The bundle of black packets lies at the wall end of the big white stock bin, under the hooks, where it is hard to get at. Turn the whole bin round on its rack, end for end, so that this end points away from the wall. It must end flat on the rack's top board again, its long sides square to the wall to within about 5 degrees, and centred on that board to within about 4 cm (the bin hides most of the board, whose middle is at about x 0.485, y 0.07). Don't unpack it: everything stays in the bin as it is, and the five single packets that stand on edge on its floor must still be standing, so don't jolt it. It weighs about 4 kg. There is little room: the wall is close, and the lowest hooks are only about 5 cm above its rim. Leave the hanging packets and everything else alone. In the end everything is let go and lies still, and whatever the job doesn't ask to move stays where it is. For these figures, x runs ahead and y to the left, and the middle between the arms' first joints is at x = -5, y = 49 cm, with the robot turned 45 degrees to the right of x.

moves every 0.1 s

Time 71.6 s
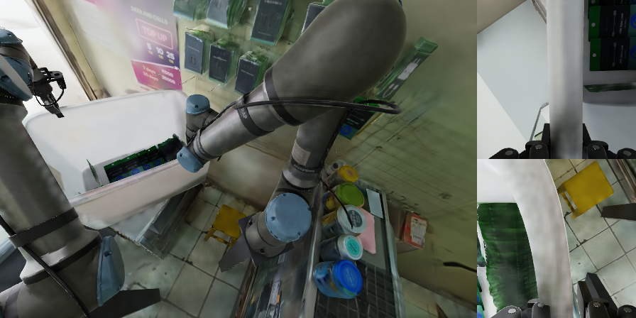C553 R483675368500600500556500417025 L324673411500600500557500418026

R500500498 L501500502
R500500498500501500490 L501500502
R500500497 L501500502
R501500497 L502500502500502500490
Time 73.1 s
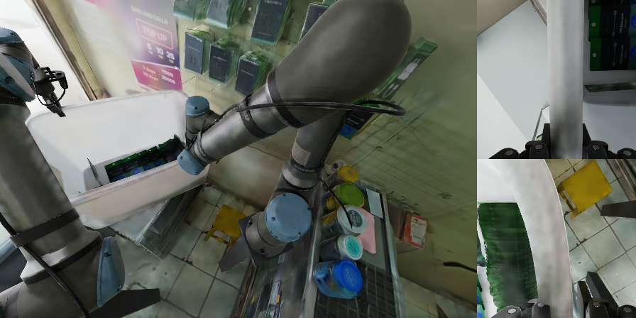C553 R483675366500600500555500416025 L325673413500600500555500417026

R501500496500502500490 L502500502500502500490
R500500496 L502500502
R500500495500502500490 L502500503500502500490
R500500494 L502500504
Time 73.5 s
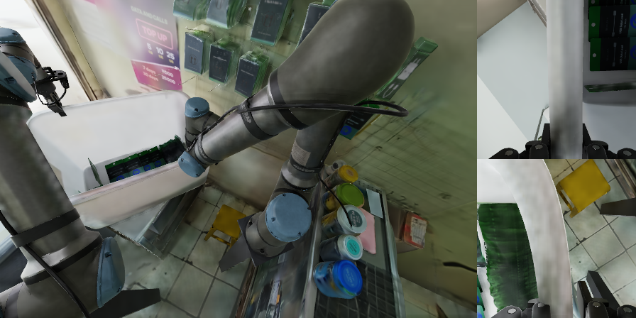C553 R483675364500600500553500415025 L325673414500600500554500416026

R500500493500502500490 L503500504500502500490
R499500493 L502500504500502500490
R499500494500502500490 L502500505
R500500494500502500490 L502500504500502500490
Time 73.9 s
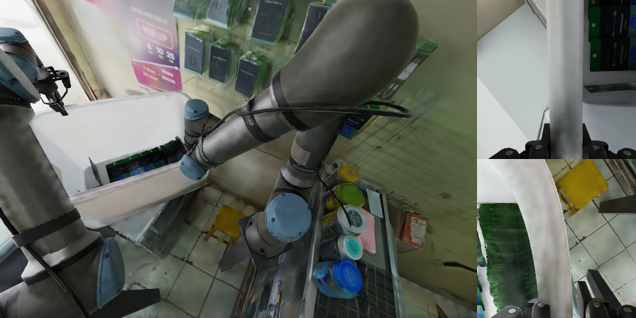C553 R483675362500600500551500414025 L326674415500600500552500414026

R500500494 L503500504500502500490
R500499493500502500490 L502499504500503500490
R499500494 L502500504
R500500494500502500490 L502500504500502500490
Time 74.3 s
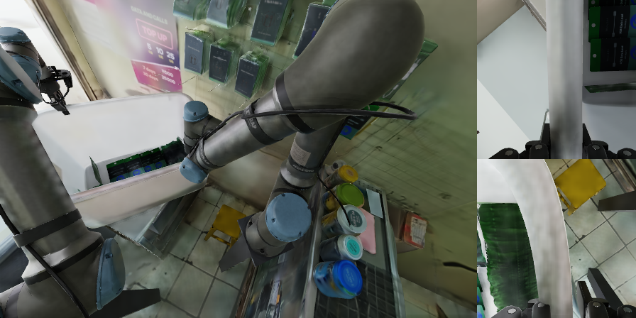C553 R482675360500600500549500413025 L327673417500600500549500413026

R500500494500502500490 L502500503
R500500493500503500490 L503499504500502500490
R499500493 L502500504500502500490
R499500494500502500490 L503500504
